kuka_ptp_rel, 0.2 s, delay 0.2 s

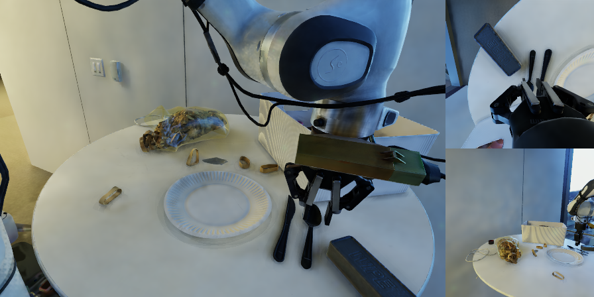R joints -16 -5 -34 -132 -2 129 -53, 332 -384 50, 3 0 -100, -9 100 0, 33. Camera -62 -355 346, 83 33 -44, 39 -92 4

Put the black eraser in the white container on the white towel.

PTP_REL {A1 0.03, A2 1.01, A3 -1.98, A4 1.63, A5 0.23, A6 -0.79, A7 -8.18}
GRIP(76.2)
